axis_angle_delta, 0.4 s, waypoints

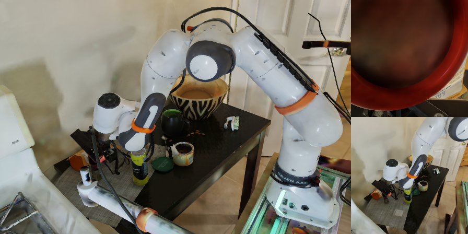R 707 184 34, 43 -10 -90, 90 -7 44, 87. Camera -83 789 778, 48 -71 -52, -83 -56 -1

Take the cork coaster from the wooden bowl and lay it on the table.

position: -1.2 -0.2 0.4; rotation: 0.98 0.20 -0.09 0.5; gripper: 8.7
